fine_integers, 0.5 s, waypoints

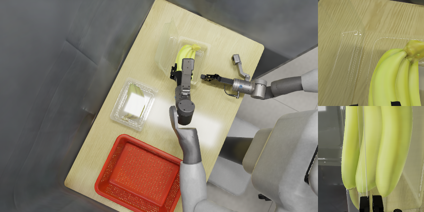R 329 -204 63, 97 23 -10, -10 -2 -99, 4. L 434 -173 152, 37 -74 -57, -91 -42 -5, 33. Camera 390 119 1104, 5 -11 -99, -89 -46 1
32869,-20396,6261,-13925,11065,-9949,390,43424,-17313,15198,20336,-13315,11064,3278

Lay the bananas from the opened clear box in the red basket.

32873,-20393,6269,-13932,11085,-9939,0,42592,-19219,12757,21140,-13645,10727,4658
